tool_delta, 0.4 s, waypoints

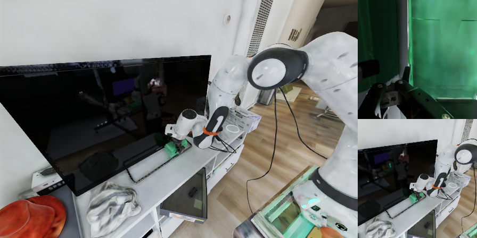R -32 616 600, -25 93 26, 62 37 -69, 81. Camera 684, 1 54 84, 100 -2 0

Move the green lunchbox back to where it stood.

R500498512501503503460
